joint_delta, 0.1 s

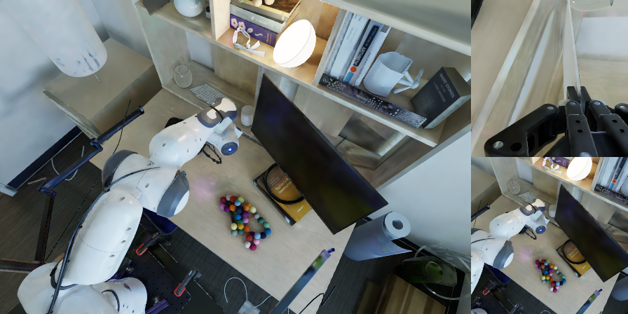R joints 8 61 10 -74 106 149 -47, 806 298 110, 55 73 -42, 27 32 91, 6. Camera 282 -257 1076, 35 29 -89, 64 -76 0

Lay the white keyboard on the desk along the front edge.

R480347519317555525442494
